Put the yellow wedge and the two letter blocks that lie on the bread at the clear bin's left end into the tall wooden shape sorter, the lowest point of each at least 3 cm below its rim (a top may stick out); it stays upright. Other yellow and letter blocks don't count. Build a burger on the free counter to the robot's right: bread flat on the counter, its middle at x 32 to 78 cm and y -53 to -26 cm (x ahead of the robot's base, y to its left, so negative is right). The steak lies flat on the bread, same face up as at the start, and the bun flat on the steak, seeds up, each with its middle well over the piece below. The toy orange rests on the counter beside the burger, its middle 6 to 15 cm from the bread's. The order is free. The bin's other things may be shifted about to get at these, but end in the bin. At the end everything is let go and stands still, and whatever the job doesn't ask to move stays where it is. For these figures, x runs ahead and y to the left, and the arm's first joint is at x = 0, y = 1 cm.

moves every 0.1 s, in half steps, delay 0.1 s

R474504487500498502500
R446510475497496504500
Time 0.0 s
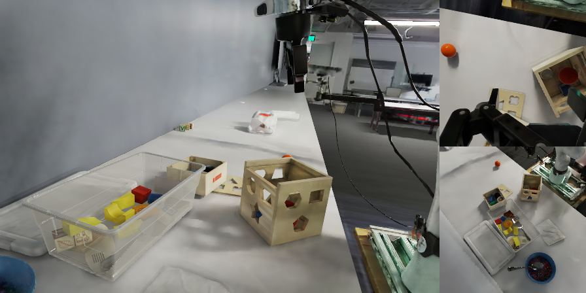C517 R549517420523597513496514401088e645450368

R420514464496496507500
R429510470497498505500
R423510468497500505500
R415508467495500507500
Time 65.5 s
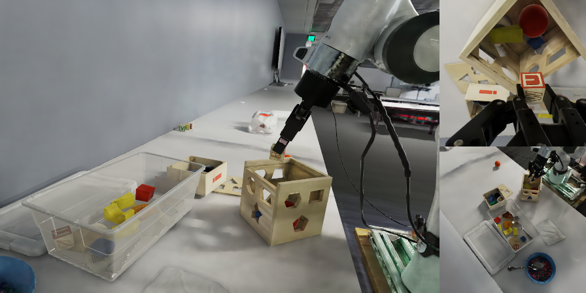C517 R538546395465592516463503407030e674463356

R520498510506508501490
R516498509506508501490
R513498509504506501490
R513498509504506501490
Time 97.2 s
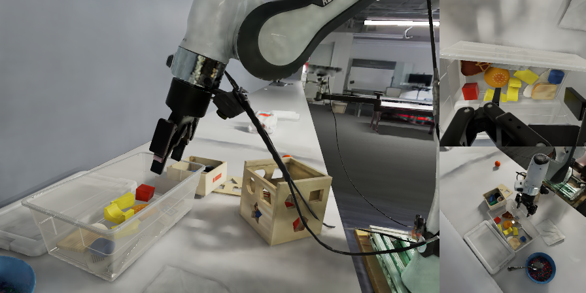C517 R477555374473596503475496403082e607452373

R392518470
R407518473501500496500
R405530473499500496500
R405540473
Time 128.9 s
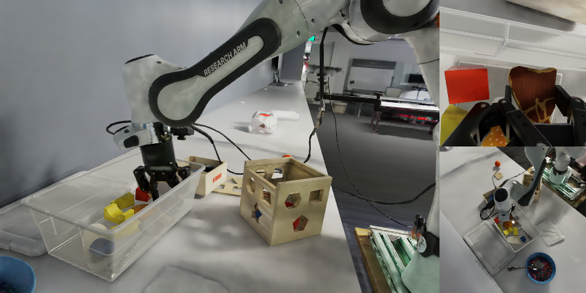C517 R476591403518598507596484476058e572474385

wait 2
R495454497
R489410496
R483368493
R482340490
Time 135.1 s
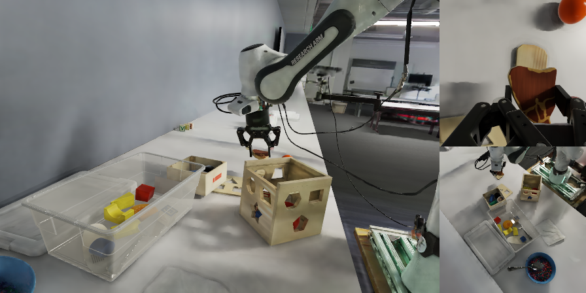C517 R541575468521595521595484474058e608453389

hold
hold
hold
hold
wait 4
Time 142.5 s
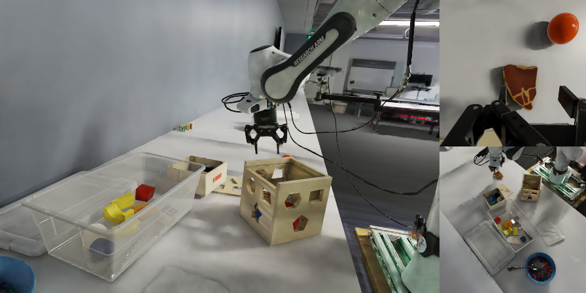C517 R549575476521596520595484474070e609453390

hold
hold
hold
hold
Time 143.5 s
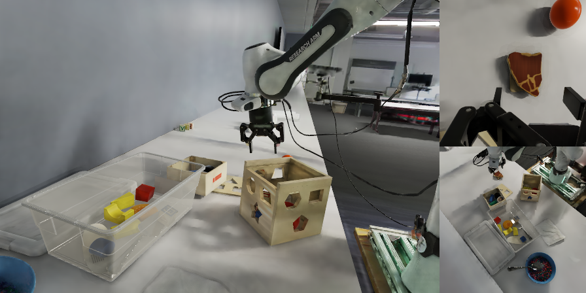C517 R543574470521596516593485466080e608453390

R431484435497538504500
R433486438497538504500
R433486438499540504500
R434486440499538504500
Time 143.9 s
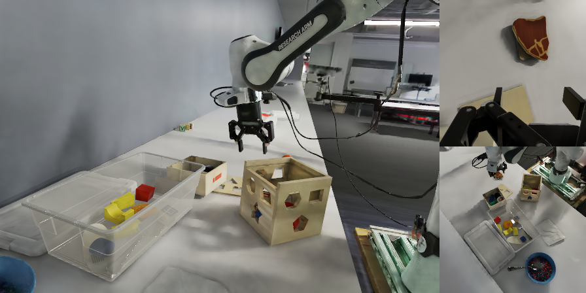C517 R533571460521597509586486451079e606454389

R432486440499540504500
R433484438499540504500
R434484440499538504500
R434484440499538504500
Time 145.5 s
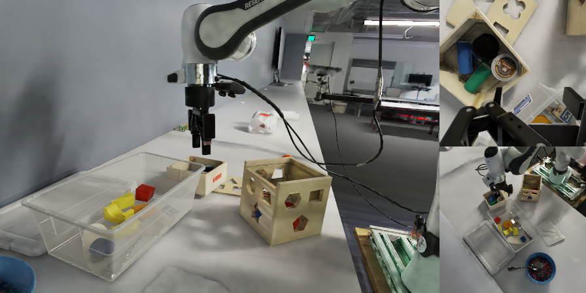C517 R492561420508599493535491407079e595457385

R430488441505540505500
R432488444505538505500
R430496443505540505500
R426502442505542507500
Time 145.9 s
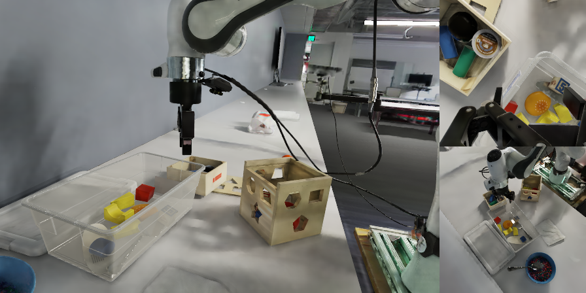C517 R483558410504600493519492402079e592459383

R427508447505540507500
R429528449507538507500
R430546451507536507500
R434560454507534507500
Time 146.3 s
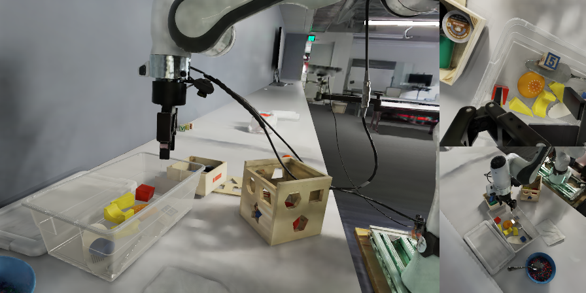C517 R474559401500600493502493400079e587461382

R445576467507528505500
R457582479507522504500
R469578492507516504500
R478556500507512504500
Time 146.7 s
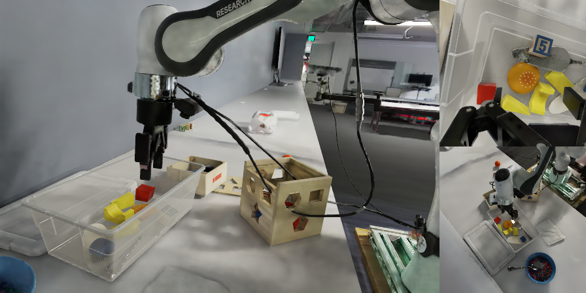C517 R467570394498600493490493401079e581465381

R485546505507508504500
R489536506507506504500
R491534506507506504500
R493528505507506504500
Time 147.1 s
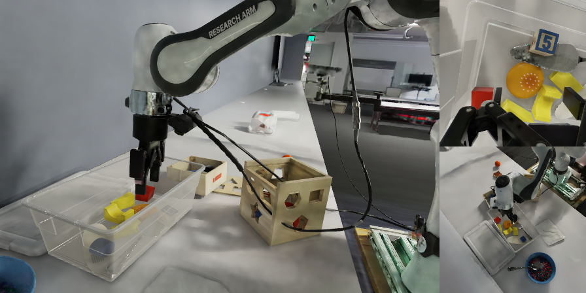C517 R465577393498600493487493401079e578468381

R497526505508504502500
R499524506508504502500
R499522506508504502500
R499522506507504504500
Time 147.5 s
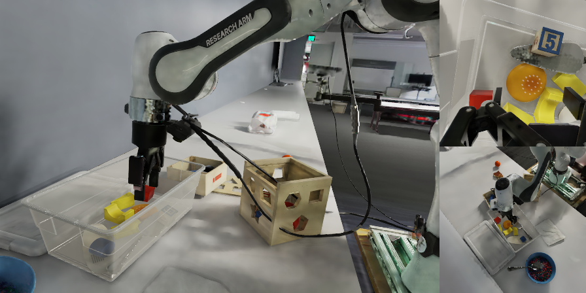C517 R465580394498600493487493401079e576469381

R499524506507504504500
R499524504507504504500
R501520504508504502500
R503514505508502502500
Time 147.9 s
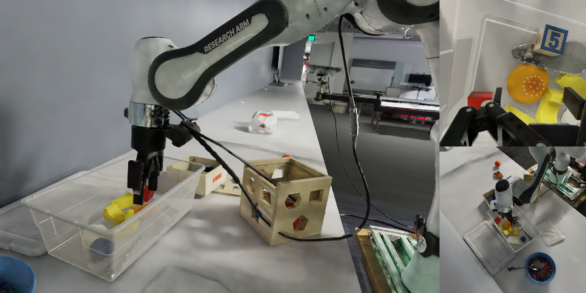C517 R464583394497600493487493401079e575470382

R503508505508502502500
R501504504507502504500
R501504504507502504500
R503504505507502504500
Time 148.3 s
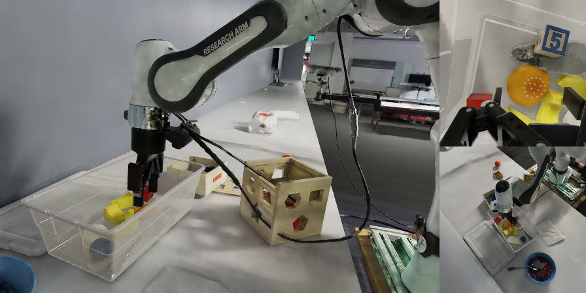C517 R464584394497600493486493401079e575470382

R505504505508502502500
R509504508506502499500
R509500508
R507496507
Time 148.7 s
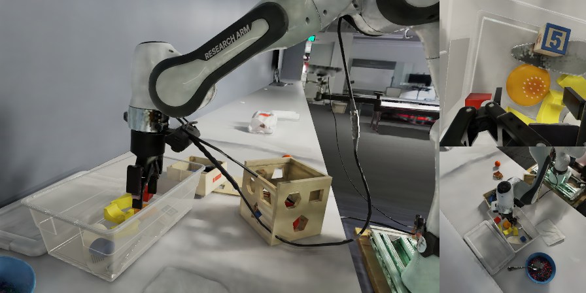C517 R464585393496600496486495401079e575470381

R505494505
R504494503
R504494499
R502496498
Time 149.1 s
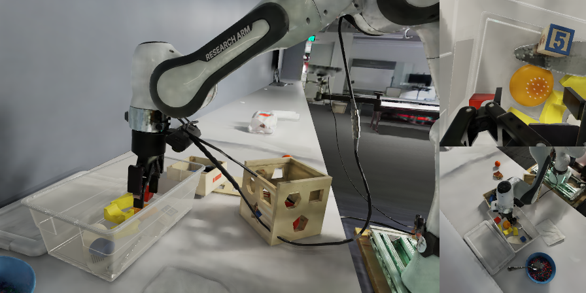C517 R464585394496600497485496401079e575470381

hold
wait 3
R502510500
R504516501498500498500
R502524500
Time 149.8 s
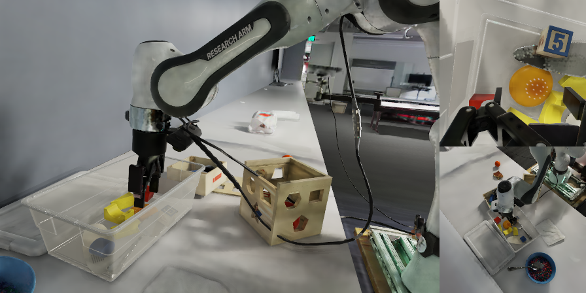C517 R465584394497600497485496401079e575470381

R500528500
R496532501
R491532502
R489532502
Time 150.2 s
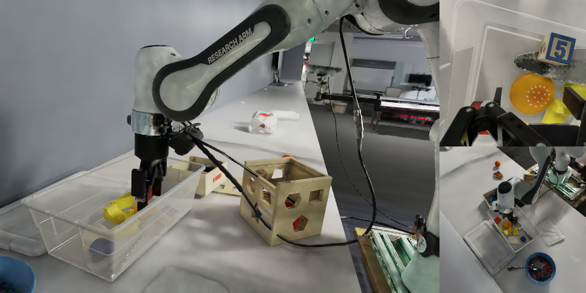C517 R466587394498600496485496401079e575470381

R487530502
R487530502
R487528502
R487524502
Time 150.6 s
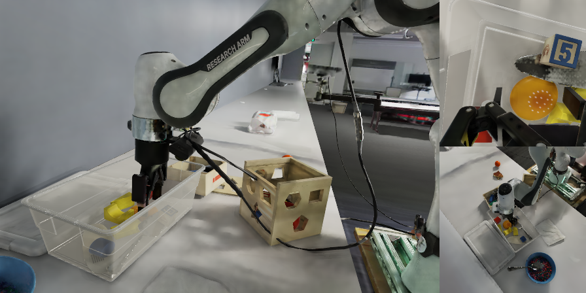C517 R466590394498600496485496401079e574471381

R487518502
R487514502
R487512502
R490510500
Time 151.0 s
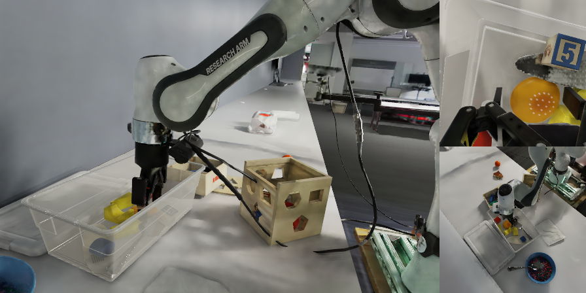C517 R466591394498600496485496401079e574472381

R490508500
R492504500
R492500500
R494498501
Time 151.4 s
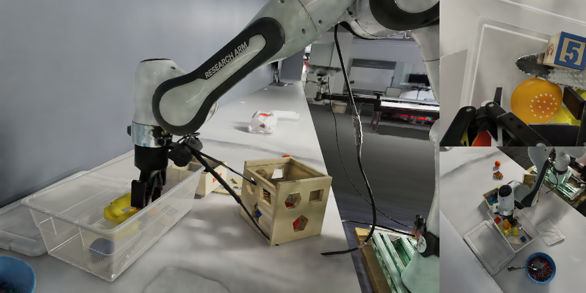C517 R466593394498600497485496401079e573472381

R496496499
R498498500
hold
hold
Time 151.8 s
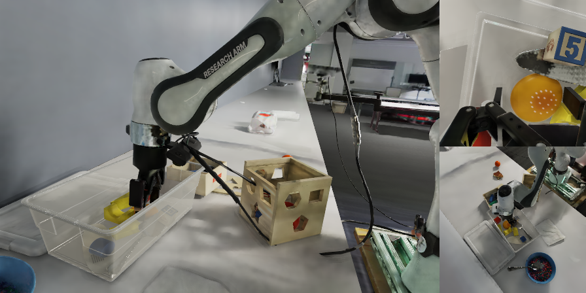C517 R465592394497600497485496401079e573473381

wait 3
R503498496
R503498496498500498460
R503498496498500498460
R503498496498500498460
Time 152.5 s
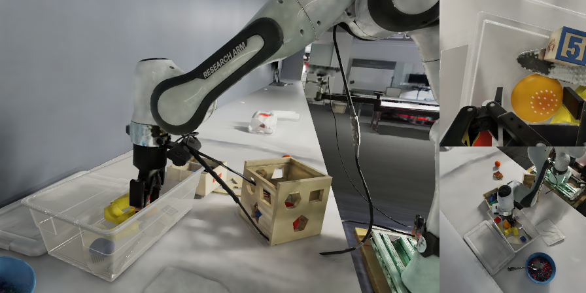C517 R465592395497600497485496401073e572473381

R500500498498500500460
R500500498498500500460
R498500498498500500460
R498500498498500500460
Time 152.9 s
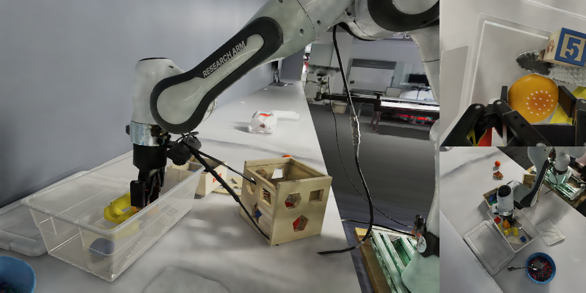C517 R465592394498600496485496401066e572473381

hold
hold
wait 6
R497454505
R492406509
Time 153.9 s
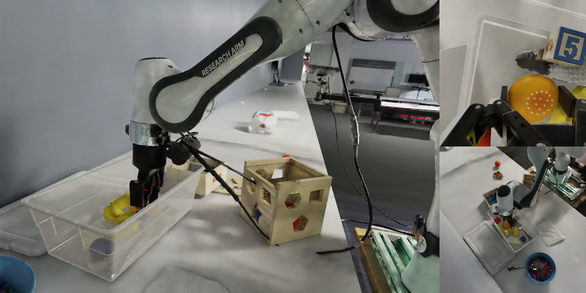C517 R465592394498600495485495401066e573473382

R496364520
R505336527
R531338547
R553352563
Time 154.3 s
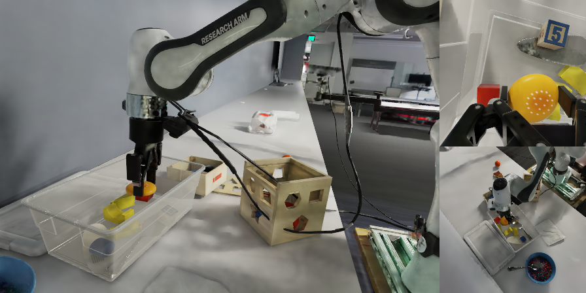C517 R463575397498600495485495401066e576469382

R568392570
R576426570
R581452567
R568474546
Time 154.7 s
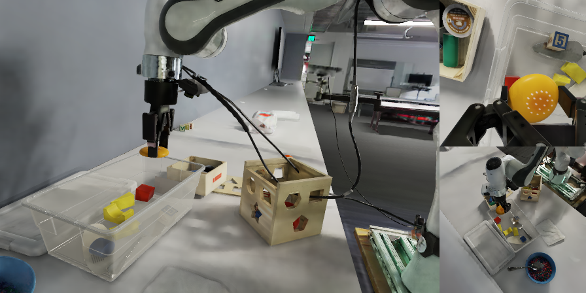C517 R469558408498600495486494401066e584463383

R573480545
R578482548
R586480558
R576482548
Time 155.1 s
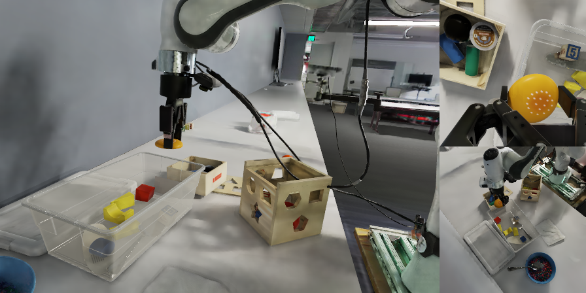C517 R477555416499600495486495401066e590460384

R578480548
R580480548
R587478554
R575482543
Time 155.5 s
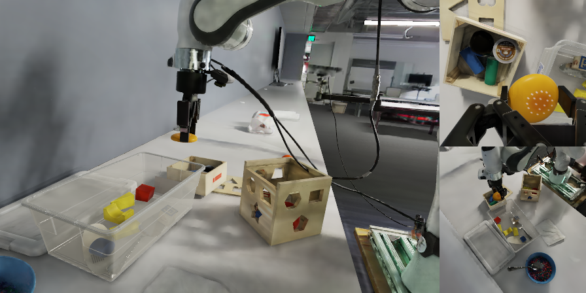C517 R485553425499600495486495401066e595457385

R577482546
R578482548
R585480556
R573484543
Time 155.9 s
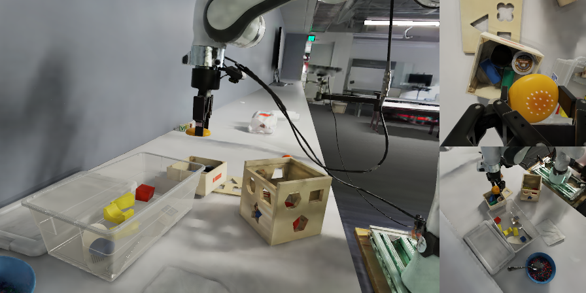C517 R494551433499600495486495401066e600455385

R575486543
R577490546
R585490554
R573492543
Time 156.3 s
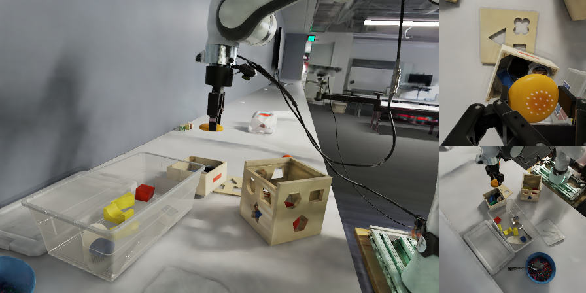C517 R502549442499600495486495401066e604454386

R575500541
R577508542
R582516547
R570514538
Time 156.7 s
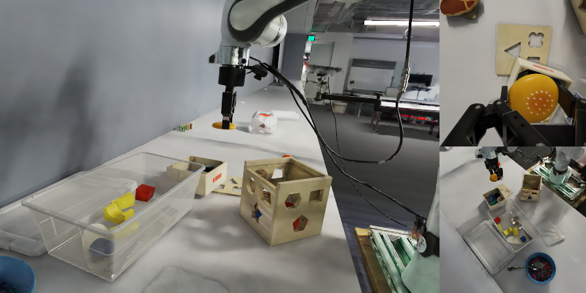C517 R511549450499600494486494401066e608453386

R568524538
R566534538503502505490
R571544543503502507490
R559536534503502507490
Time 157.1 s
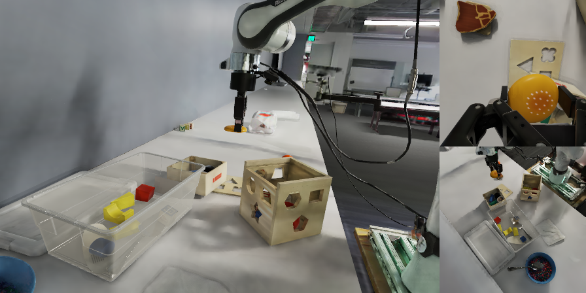C517 R521553456500600493486494401066e610452387

R557544532503502507490
R555550529505502507490
R557558530505502505490
R550552524505502505490
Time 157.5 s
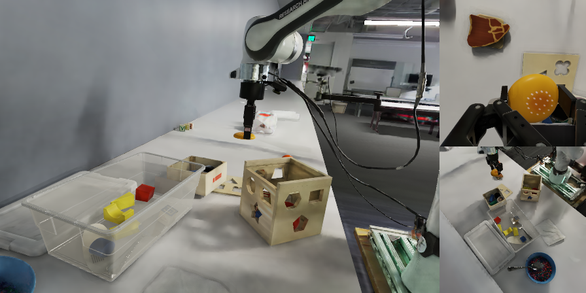C517 R529560462500600493486493401066e611452388

R544548523503502505490
R535544519503502505490
R531542518503502505490
R527538518505502505490
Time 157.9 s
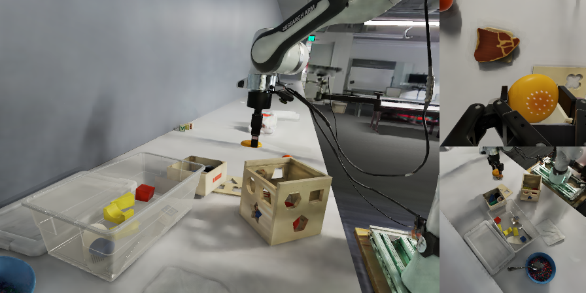C517 R535566465500600493485493401066e611452389

R523534517505502505490
R520528514505500505490
R518524512505500505490
R516522511503502505490
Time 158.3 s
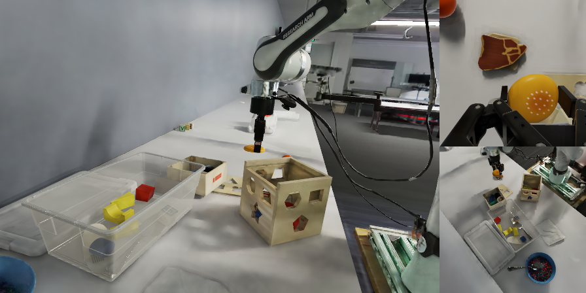C517 R538571467500600493486493401066e610453390

R516520511
R516520511504502503490
R514516511505502503490
R511514508505502503490
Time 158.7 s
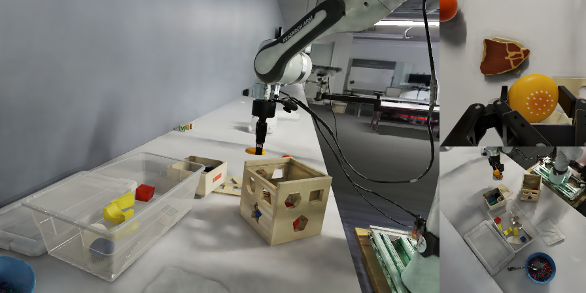C517 R539573468499600493485493401066e610453391

R509510508505502503490
R507506505505502505490
R507506505505502505490
R507506505505500505490
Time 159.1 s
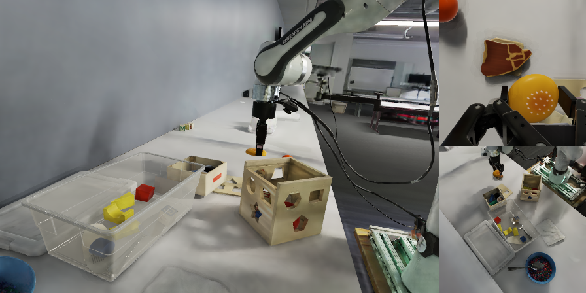C517 R539573468499600493485493401066e610453391

R508504502
R504500499
R501496496
R499492494
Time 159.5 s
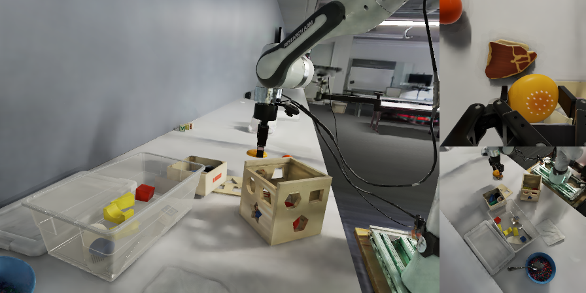C517 R541575469498600495485495401066e610453391

R499492494
R499494496
hold
hold
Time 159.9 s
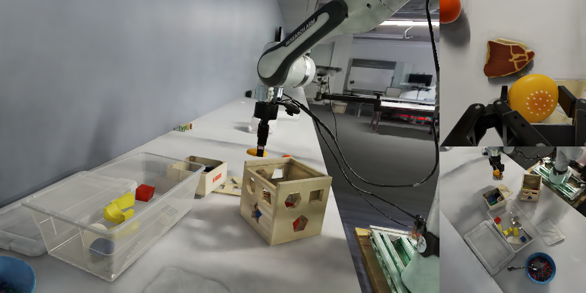C517 R540574468497600495486495401066e611453390

hold
hold
R518518514
R536532525
R533532527
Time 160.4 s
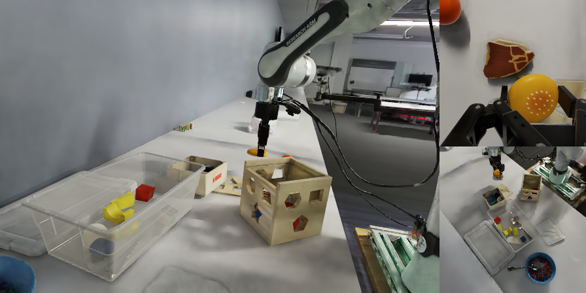C517 R541574469497600495485495401066e611453390

R535540529
R529542528
R525542527
R518536524
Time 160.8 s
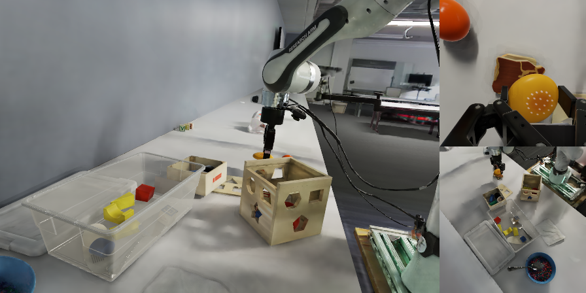C517 R547579472497600495485495401066e611453392

R512534521
R509530518
R507530516
R505528515
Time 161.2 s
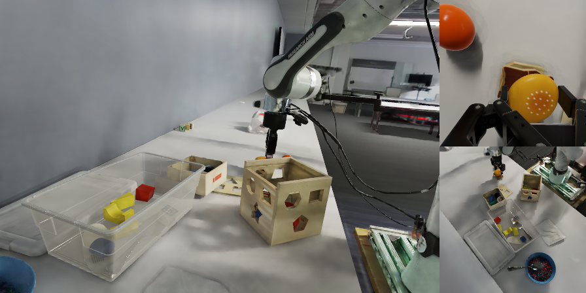C517 R549583473497600495485495401066e609454393

R503528515
R502528513
R502528513
R502524513
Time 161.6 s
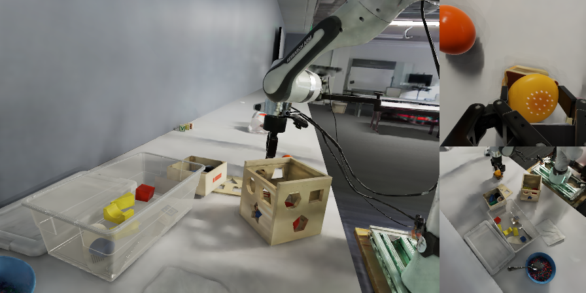C517 R550585474497600495485495401066e608455394

R500518510
R500512510
R498510510
R498508510
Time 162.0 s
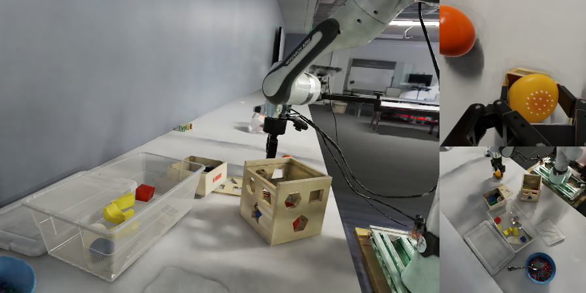C517 R550587474497600495485495401066e607455395

R498508510
R498508510
R496506507
R495504505
R493500505
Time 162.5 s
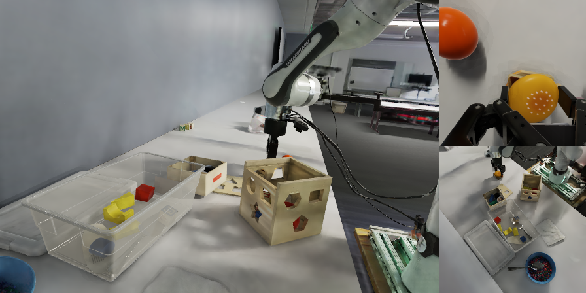C517 R551588475497600495485495401066e607455396

R493498503
R496498501
hold
hold
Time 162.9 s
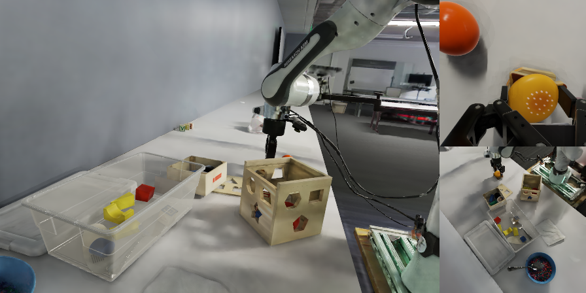C517 R550588475497600495486495401066e606456396

hold
hold
R502498498498502498518
R502498498498502498518
R502496498498502498518
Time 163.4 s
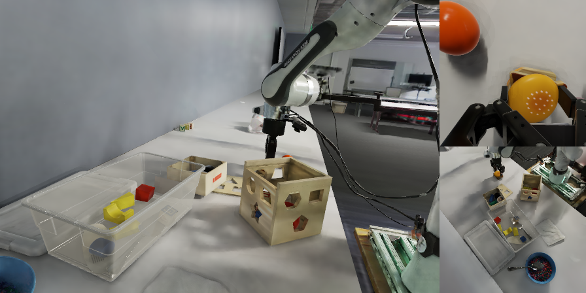C517 R550588475497600495486495401068e606456396

R502494498498502498513
R502462498
R502432498
R505402497
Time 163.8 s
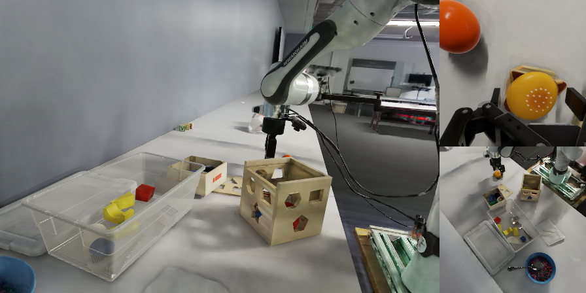C517 R549586476497600495486494401084e607455396

R509382496
R515376495
R520376494
R522414494
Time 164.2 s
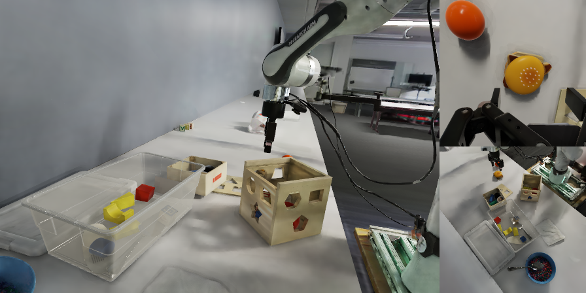C517 R547571476496600494486493401084e612453392

R523450496503502495500
R523480498503502495500
R523496498504502493500
R521500498504502493500
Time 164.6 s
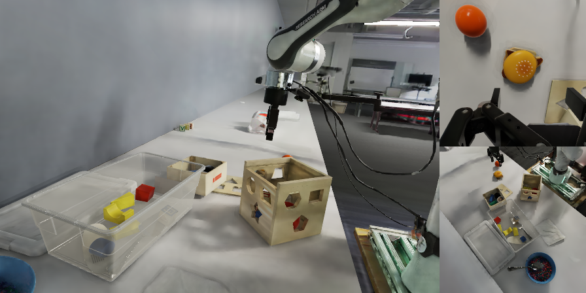C517 R547563475495600494486493401084e616451389

R521500498502502492500
R517500497
R511498496
R505498495
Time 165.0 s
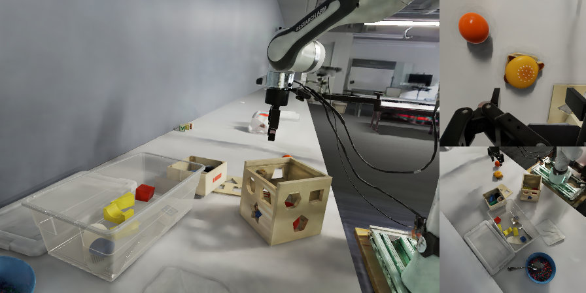C517 R550563476498600495485494401084e616451389

R501496494
R499498494
R499498496
hold
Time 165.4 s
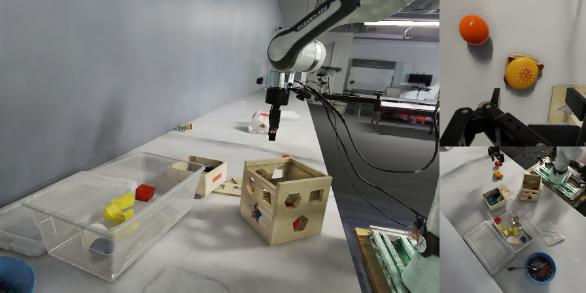C517 R550563475498600495484495401084e617451389

hold
hold
hold
hold
